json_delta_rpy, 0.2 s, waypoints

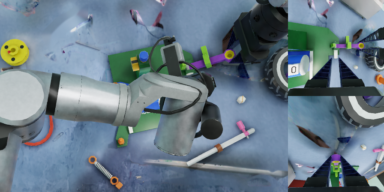R 485 -251 51, -3 16 -99, -98 -20 -1, 30. L 412 -138 62, 52 -20 -83, 19 -92 34, 24. Camera 155 -2 858, 27 -3 -96, -1 -100 3

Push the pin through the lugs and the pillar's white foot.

{"right": {"position": {"x": 1.8, "y": -5.7, "z": -35.9}, "rotation": {"roll": -5.4, "pitch": -1.2, "yaw": 0.0}, "grip": 0.19}, "left": {"position": {"x": -1.2, "y": -0.5, "z": -0.6}, "rotation": {"roll": -0.2, "pitch": 0.1, "yaw": -0.1}, "grip": 0.22}}
